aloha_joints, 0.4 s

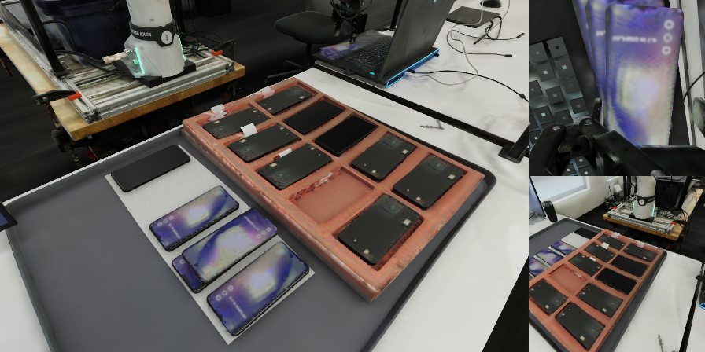R joints 31 40 32 -104 -30 135 7, 319 556 73, -1 -3 -100, -95 30 1, 80. Camera 858 -480 466, -47 54 -69, 74 67 2
[0.536, 0.701, 0.558, -1.811, -0.518, 2.349, 0.118, 0.92]

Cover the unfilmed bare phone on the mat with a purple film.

[0.560, 0.744, 0.532, -1.789, -0.550, 2.399, 0.143, 0.92]
